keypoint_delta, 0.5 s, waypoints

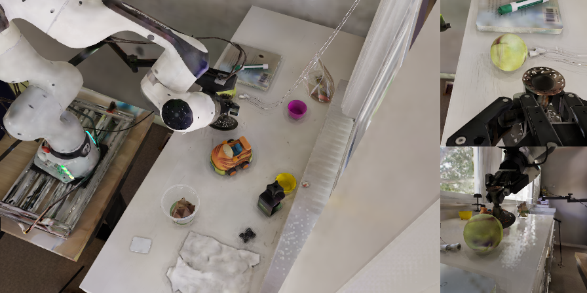R 14 915 726, 31 70 65, 92 -6 -38, 25. Camera 1009, 0 85 53, 100 0 0

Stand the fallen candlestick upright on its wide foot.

R462544491594438502542442510
